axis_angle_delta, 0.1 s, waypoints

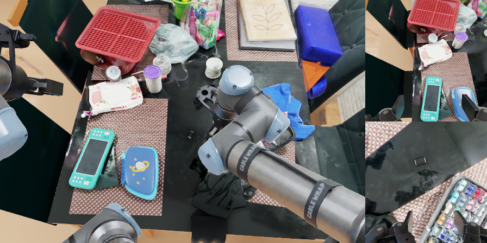R 441 -80 110, 5 3 -100, 82 -57 3, 66. L 372 368 409, 45 -1 -89, -1 -100 1, 88. Camera -1 12 978, 48 3 -88, 6 -100 0

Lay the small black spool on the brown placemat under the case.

right position: 3.0 8.0 0.1; rotation: -0.14 0.19 0.97 11.9; gripper: 6.6
